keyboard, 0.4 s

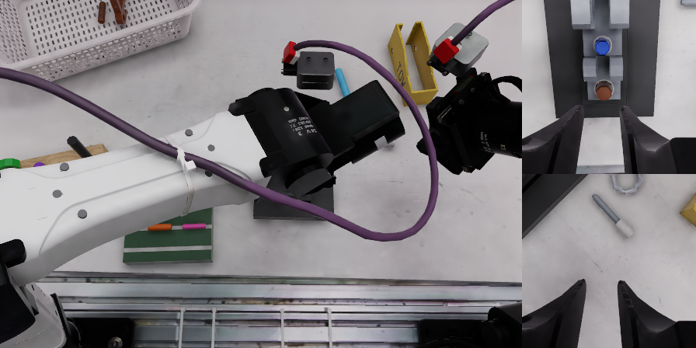R 219 540 259, -49 71 51, 72 -1 70, 26. L 46 572 234, 4 84 54, 100 -3 -4, 31. Camera 690, -1 93 36, 100 1 0

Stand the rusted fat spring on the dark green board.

R> x1 L> d3 f10 x1
